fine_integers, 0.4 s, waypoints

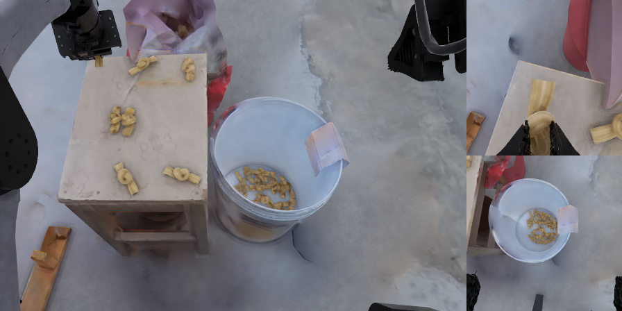R 277 -266 311, 49 3 -87, 3 -100 -1, 94. L 565 169 59, 40 10 -91, 22 -98 -2, 14. Camera 54 0 553, 46 -12 -88, -13 -99 7
27658,-26586,31075,-30183,-435,-7900,9400,56515,16915,5932,-29958,-3265,-6378,1420

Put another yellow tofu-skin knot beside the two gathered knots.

27645,-26581,31085,-30180,-434,-7901,9400,56454,16838,7101,-30013,-3146,-6606,1262
